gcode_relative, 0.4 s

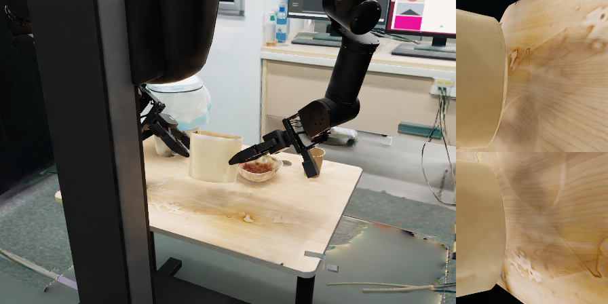R 247 -79 118, -27 81 -52, -93 -7 36, 83. L 235 38 118, -12 -85 -52, 92 10 -37, 85. Camera -789 -568 680, 82 40 -42, 44 -90 0

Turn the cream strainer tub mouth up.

T1 G91 G1 X-2.1 Y-1.5 Z-5.7 A-0.6 B-6.6 C-1.7 S80.1
T2 G91 G1 X1.6 Y-0.7 Z-6.0 A1.9 B-6.7 C-2.5 S79.7
